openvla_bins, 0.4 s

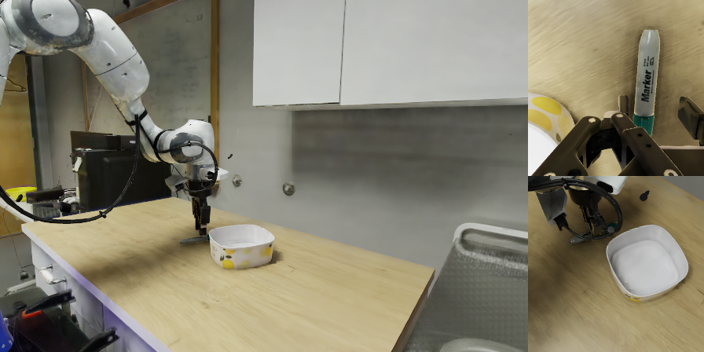R -207 174 952, -3 99 15, -44 -15 88, 48. Camera 361, 3 -99 -15

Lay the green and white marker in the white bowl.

128 138 129 128 128 128 145
